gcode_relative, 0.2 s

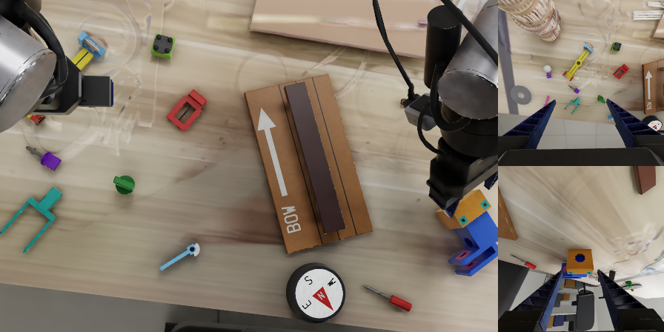R 255 -168 62, -35 -30 -89, 65 -76 0, 69. L 291 389 180, 17 2 -98, 11 -99 0, 103. Camera 126 220 847, 17 -10 -98, 9 -99 12

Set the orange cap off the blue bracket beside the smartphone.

T1 G91 G1 X-2.9 Y-1.1 Z-5.2 A0.1 B0.0 C-0.2 S68.0
